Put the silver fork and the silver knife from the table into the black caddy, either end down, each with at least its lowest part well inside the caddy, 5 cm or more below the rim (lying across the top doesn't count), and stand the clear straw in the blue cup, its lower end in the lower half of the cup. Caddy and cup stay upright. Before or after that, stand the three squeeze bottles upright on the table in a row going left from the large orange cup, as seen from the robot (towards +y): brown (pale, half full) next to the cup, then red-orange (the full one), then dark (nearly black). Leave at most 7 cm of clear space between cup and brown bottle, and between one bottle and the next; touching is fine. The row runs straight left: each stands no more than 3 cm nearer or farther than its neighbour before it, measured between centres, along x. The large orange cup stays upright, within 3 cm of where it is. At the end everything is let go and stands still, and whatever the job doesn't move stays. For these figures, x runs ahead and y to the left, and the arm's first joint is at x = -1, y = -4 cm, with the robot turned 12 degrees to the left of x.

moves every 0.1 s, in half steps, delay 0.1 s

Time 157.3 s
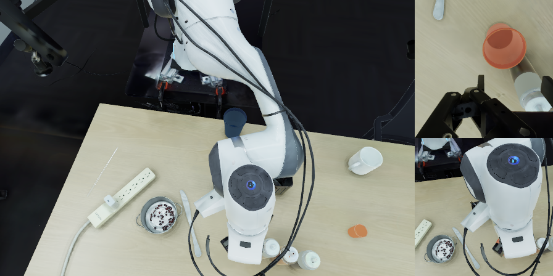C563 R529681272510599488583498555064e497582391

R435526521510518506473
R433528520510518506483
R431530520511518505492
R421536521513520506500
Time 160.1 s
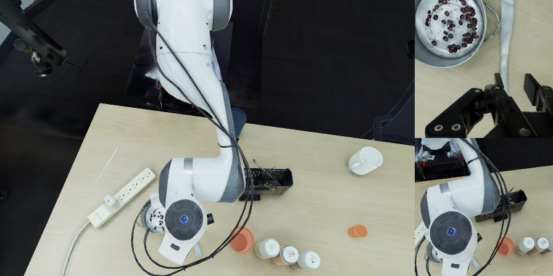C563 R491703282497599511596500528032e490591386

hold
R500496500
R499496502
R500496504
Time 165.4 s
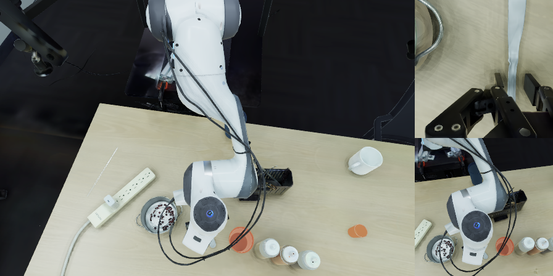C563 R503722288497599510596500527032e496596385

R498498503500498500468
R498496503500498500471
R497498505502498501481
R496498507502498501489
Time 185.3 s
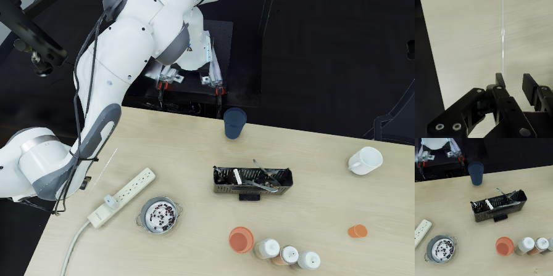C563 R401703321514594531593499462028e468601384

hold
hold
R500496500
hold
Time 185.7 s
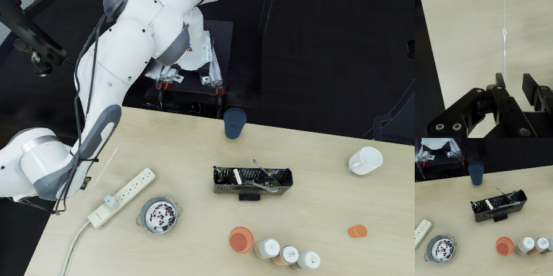C563 R400703321513594531593499462028e468601384

hold
hold
hold
hold
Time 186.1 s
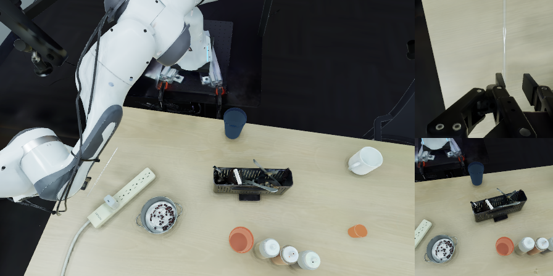C563 R401703321513594531593500462028e469602384

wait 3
R500526500
R502552501
R502578501
R500598500
R500594496
R500572493
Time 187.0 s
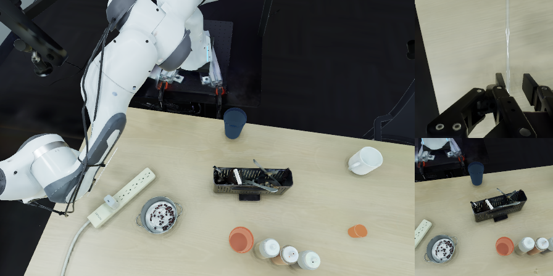C563 R401713323513594532593501462028e469606383

R497546489
R496524483
R496512483
R497506482
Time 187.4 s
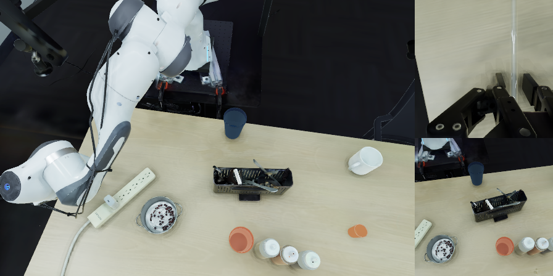C563 R401721324512594533593502463028e469611382

R498506485
R498506485
R498506485
R498506485497498498471
R500506486497498498471
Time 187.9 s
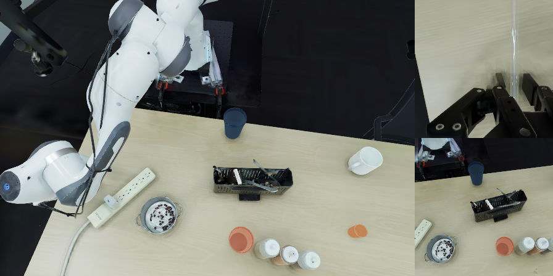C563 R401721323512594533593501462027e468611382

R499504487498498499474
R497502493500500500484
R497502498500500500491
R499502502502500501491
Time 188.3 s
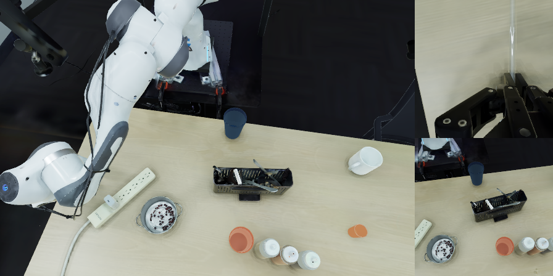C563 R401722321513594531593499463008e467612383

R500502504502500501491
R500502504
R501502506
R501502506
R501502506
R501490503
R501478503
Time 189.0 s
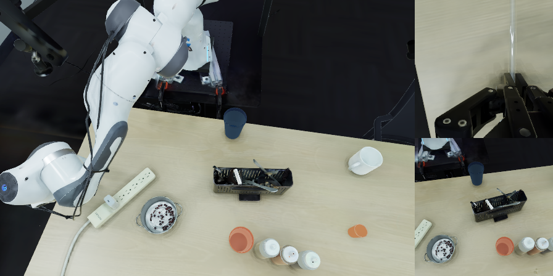C563 R401722321513594531593499463008e466612383

R501456503
R502434504
R503400502
R506370506
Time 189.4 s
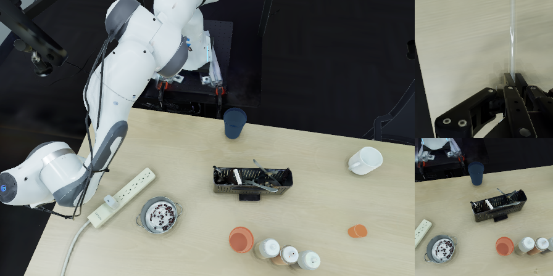C563 R400719321512594531593501464008e466611383

R511388509
R513418513
R515452517503504495491
R515474521505504496491
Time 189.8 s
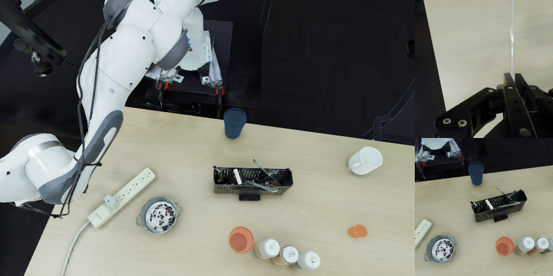C563 R399707319511595531593501464008e467605384

R513482520
R511482516
R511480512
R509480508
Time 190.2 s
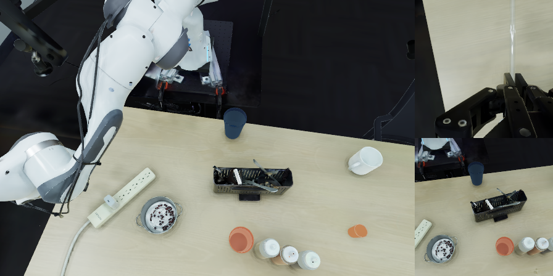C563 R400707321512594532593501464008e467604384

R508484503
R504490500
hold
hold
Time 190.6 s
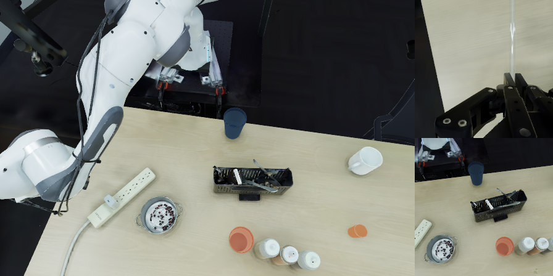C563 R401704322513594533593500463008e469602384

R497506501
R498504499
R498504496
R498504496
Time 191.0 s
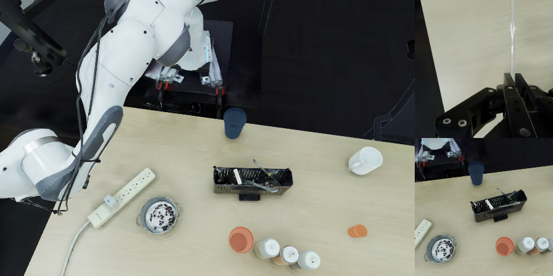C563 R401704322513594533593500462008e469602384

R498504496
R498504496
R498504496
R498504496
R500502496498498499491e502498501
R513496494496494495491e506492501
R530488493493488489491e512482503
R555476492491480480491e519466507
R582462493487474471491e526448511
R610448493482470461491e533430518
R635436495478464453491e539414524
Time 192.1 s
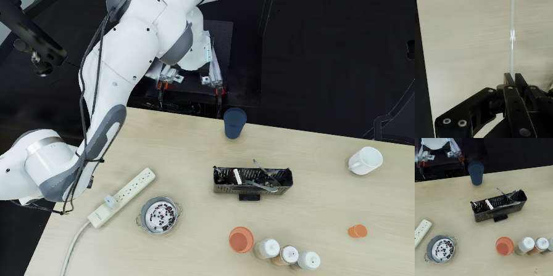C563 R407702321516593532596494472008e471599384

R655426500473460445491e544404532
R676420506469454440491e546394540
R692414514465450436491e547390549
R705408522461446431491e547386557
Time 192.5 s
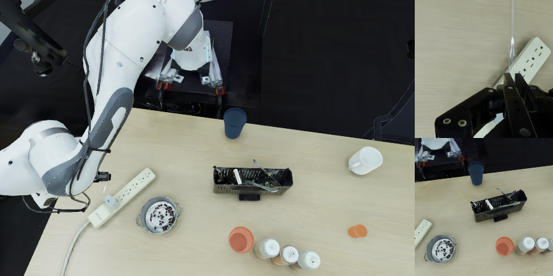C563 R427693319530591529595470495008e477590387

R715402533457444429491e545384568
R722396542452442425491e539384577
R726390554451442424491e536384586
R727386564447442422491e530388592
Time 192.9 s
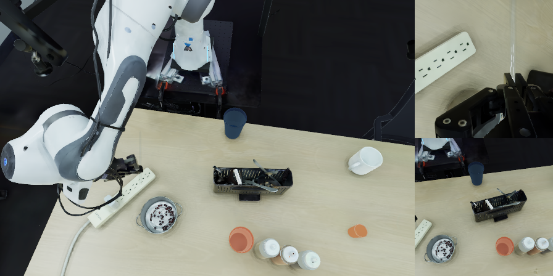C563 R456680322550582526577444529008e484576394

R722382575444444423492e523394599
R716382585444446423491e518400603
R706382593443450425492e510406605
R693384599445454426491e503414605
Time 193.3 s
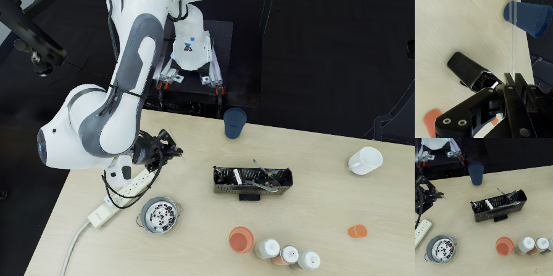C563 R488665331569567528540433562008e488564405

R676386603446458428491e496424604
R659390604449464430492e491432601
R639398601451468434491e487440596
R622406595455474439492e483450588
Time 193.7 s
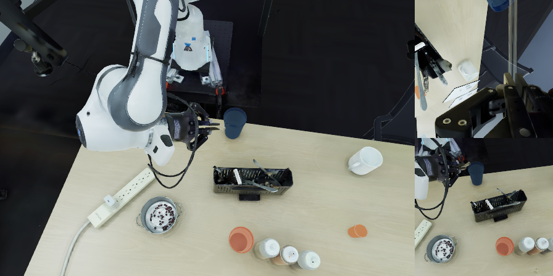C563 R514651345580549534501443582008e490554417

R601418587460480447492e482458578
R581428574468484454491e483466569
R563442558474490462492e484474556
R542456538480496471492e486482541
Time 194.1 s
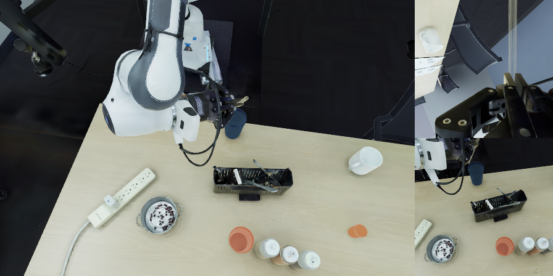C563 R528641357584537539477459588008e489549426

R525470520487502480492e489488529
R515478510491504485492
R509484501493506489492
R507486497495506490492
